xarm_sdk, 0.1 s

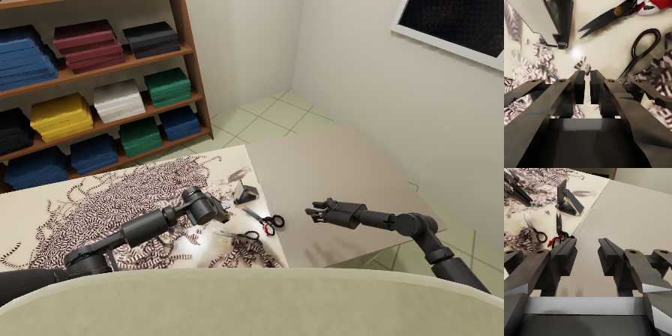R 544 -224 176, 53 49 -69, 67 -74 -1, 31. L 566 130 81, 29 -17 -94, -86 -47 -18, 7. Base. Camera 120 0 944, 64 2 -77, 0 -100 -2
right.set_servo_cartesian([544.2, -224.3, 176.4, -179.5, -46.0, 42.0])
right.set_gripper_position(344)
left.set_servo_cartesian([566.3, 130.0, 81.1, -169.2, -16.6, -64.6])
left.set_gripper_position(77)
base.move(0.0, 0.0, 0.0)

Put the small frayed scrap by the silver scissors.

right.set_servo_cartesian([544.3, -224.1, 176.3, -179.5, -46.1, 42.0])
right.set_gripper_position(347)
left.set_servo_cartesian([572.7, 127.4, 73.8, -167.9, -19.3, -63.8])
left.set_gripper_position(38)
